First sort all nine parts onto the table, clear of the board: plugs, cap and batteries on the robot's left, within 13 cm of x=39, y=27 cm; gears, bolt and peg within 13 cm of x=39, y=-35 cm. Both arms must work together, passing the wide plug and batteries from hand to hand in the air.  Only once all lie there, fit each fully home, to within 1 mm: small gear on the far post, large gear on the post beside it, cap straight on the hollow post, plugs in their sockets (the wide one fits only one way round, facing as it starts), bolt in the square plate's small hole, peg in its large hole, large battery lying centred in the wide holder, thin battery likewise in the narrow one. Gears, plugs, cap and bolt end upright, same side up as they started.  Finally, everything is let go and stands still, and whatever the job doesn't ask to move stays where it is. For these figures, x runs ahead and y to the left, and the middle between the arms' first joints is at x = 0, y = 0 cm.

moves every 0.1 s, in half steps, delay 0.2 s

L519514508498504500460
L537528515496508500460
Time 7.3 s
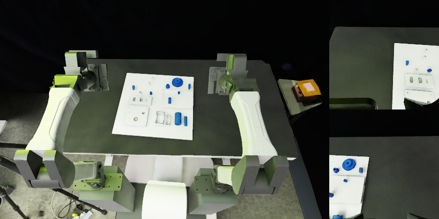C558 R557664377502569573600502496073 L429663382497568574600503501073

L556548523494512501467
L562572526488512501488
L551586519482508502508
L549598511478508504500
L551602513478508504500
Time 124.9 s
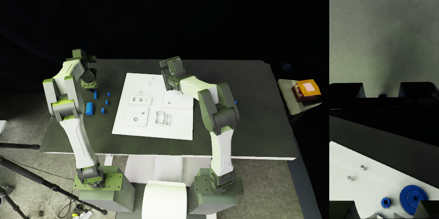C558 R505705415470566569593503537027 L406712410497594535600500509012

L496528480489502505490
L498526482492502503490
L499518488494502501490
L498506496
hold
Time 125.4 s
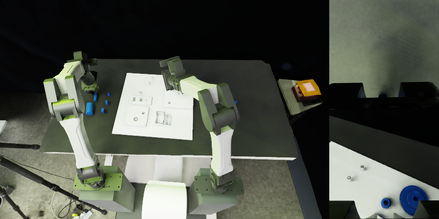C558 R505705415470566569593503537027 L406715408496595531600502509012

hold
R498500518500502500506
R497502534500502500506
R499504530
R505516516494502497500
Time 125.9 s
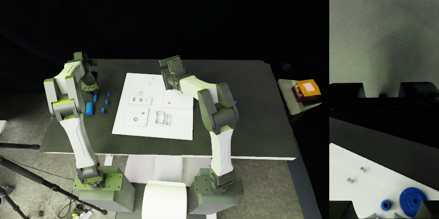C558 R503704419470564570593503537033 L406715408496595531600502508012

R507524511490502497500
R507522509492502497500
R506522505492502497500
R504522498492500497500
R502520498492500497500
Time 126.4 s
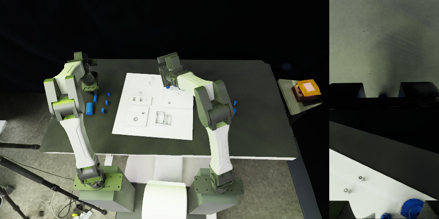C558 R502706422470566569593503537033 L406715408496595531600502508012

R505522494490500495500
R505526492490502495500
R505522492492502497500
R505520492492500497500
R503520492492500497500
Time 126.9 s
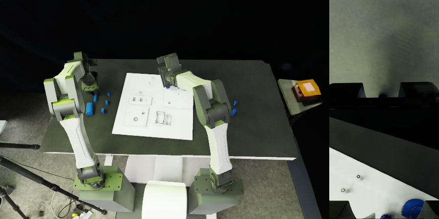C558 R502708423471568567593503537033 L406715408496595531600502508012

R503516492494500497500
R505514492
R505512492
R505512490
R505512492
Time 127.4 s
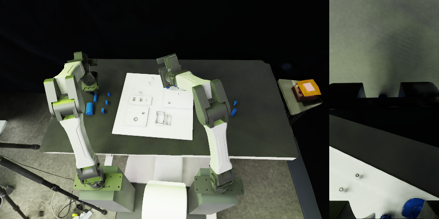C558 R502709423472569566593503537033 L406715408496595531600502508012

R505512490
R503510492
R503508494
R502508496
R502506498
R500504498
hold
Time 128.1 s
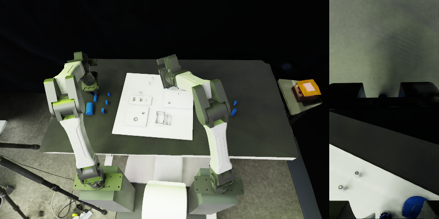C558 R502710422472570565593502537033 L406715408496595531600502508012

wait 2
R506500503
R510500505
R510500505502502500467 L500502500500500500517
R508498505502502500467 L500502500500500500517
R508498505502502500483 L500502500500500500516
R508498505502502502488 L500494502
R508498505502502502488 L502494502
